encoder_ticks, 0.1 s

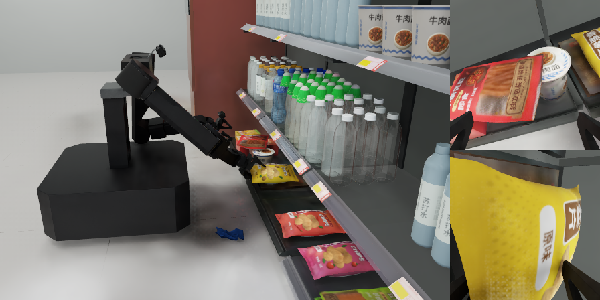R joints -46 3 97 -48 4 -12 44, 553 20 79, 84 5 -54, 54 2 84, 70. L joints -5 -12 -4 105 -7 -3 -32, 435 235 218, 92 1 -38, -12 -94 -33, 99. Camera 142 -1757 858, 12 93 -34, 99 -13 0
1519,2079,3153,1502,2090,1907,2546,70,1990,1912,2000,3248,1967,2009,1681,99

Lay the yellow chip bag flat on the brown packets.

1512,2056,3157,1548,2102,1897,2526,67,1990,1912,2000,3248,1967,2009,1681,99
